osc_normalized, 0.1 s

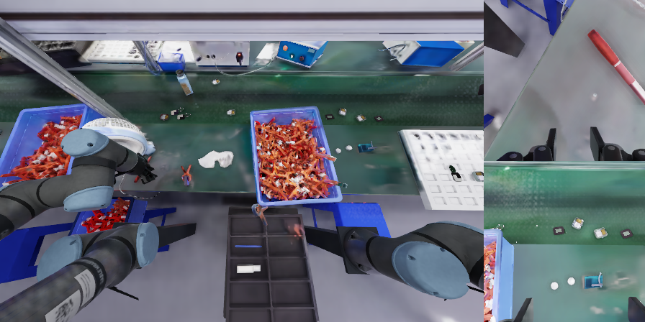R 371 -537 437, 49 -1 -87, 1 -100 2, 88. L 290 418 59, 5 10 -99, 85 51 10, 36. Camera 117 2 648, 37 1 -93, 2 -100 -1

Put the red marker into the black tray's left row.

[0.000, 0.000, 0.000, 0.000, 0.000, 0.000, -1.00, -0.012, 0.087, -0.007, -0.001, 0.001, 0.220, 0.18]
